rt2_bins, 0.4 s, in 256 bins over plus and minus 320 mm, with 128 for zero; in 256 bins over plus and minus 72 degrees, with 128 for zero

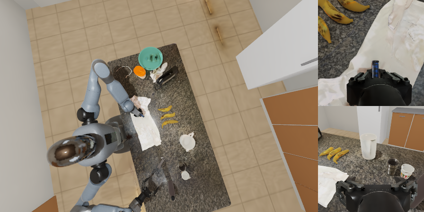R 301 -442 247, 75 32 -57, 39 -92 0, 103. L 322 123 40, 19 -28 -94, -81 -59 1, 19. Camera 476 8 1329, 3 12 -99, 96 -29 0

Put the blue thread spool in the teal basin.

0 128 128 128 128 128 128 0 135 131 129 129 125 132 255
